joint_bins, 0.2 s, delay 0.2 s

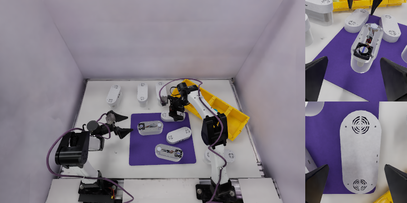R joints 19 134 118 -66 -29 -72, 434 -101 68, -4 49 -87, 100 5 -2, 90. L joints 4 100 22 79 68 -8, 324 173 126, 45 -89 1, -89 -45 11, 86. Camera -83 6 989, 55 3 -84, 4 -100 -1

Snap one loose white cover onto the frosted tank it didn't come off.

128 129 121 136 128 128 245 128 128 128 128 128 128 234
